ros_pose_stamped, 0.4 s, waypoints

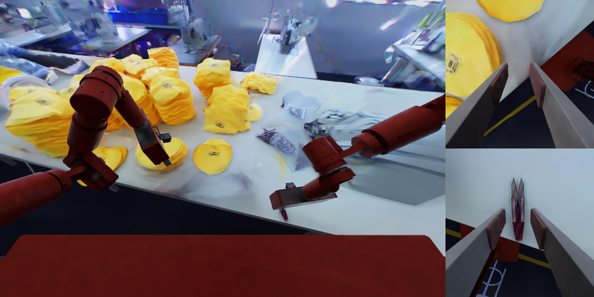R 305 -229 38, 15 2 -99, 14 -99 0, 34. L 424 206 162, 6 -8 -100, -84 -54 0, 29. Base. Head 0 51. Camera 113 1 611, 63 0 -78, 0 -100 0
right_pose: {position: {x: 0.3054, y: -0.2291, z: 0.0377}, orientation: {x: -0.994, y: -0.072, z: -0.077, w: 0.004}}
right_gripper: {position: 0.0336}
left_pose: {position: {x: 0.4240, y: 0.2059, z: 0.1618}, orientation: {x: 0.876, y: -0.479, z: 0.044, w: 0.023}}
left_gripper: {position: 0.0289}
base: {forward: 0.0000, left: 0.0000, turn_left: 0.000}
head: {pan: 0.000, tilt: 0.899}

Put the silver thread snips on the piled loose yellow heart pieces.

right_pose: {position: {x: 0.3016, y: -0.2275, z: 0.0150}, orientation: {x: -0.995, y: -0.072, z: -0.073, w: 0.005}}
right_gripper: {position: 0.0342}
left_pose: {position: {x: 0.4241, y: 0.2060, z: 0.1618}, orientation: {x: 0.877, y: -0.479, z: 0.044, w: 0.023}}
left_gripper: {position: 0.0287}
head: {pan: 0.000, tilt: 0.897}
